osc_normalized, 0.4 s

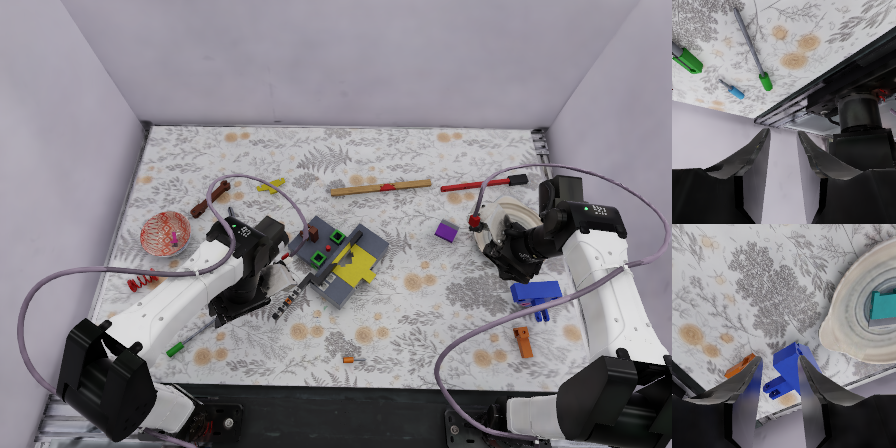R 292 -319 154, 18 29 -94, 87 -49 2, 28. L 184 245 136, -14 26 -95, -83 -55 -3, 23. Camera -5 10 909, 46 2 -89, 2 -100 0

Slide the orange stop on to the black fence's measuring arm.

[-0.170, -0.143, -0.065, 0.020, 0.003, -0.252, 0.41, -0.019, 0.049, -0.001, -0.027, 0.020, 0.241, 0.51]
